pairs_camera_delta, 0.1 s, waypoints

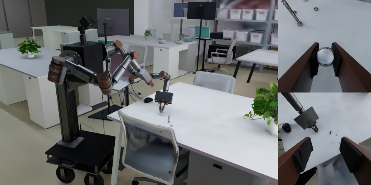R 82 -63 1790, 56 65 52, 44 30 -85, 49. L 186 136 2016, -22 93 -30, -94 -12 31, 20. Camera 875, 0 -94 -34

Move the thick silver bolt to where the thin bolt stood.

R: position x=+0 y=+3 z=+2 rotation rx=+0.2 ry=+0.1 rz=+0.5 grip=-1 | L: position x=+0 y=-19 z=-7 rotation rx=-0.1 ry=+0.0 rz=-0.2 grip=-9
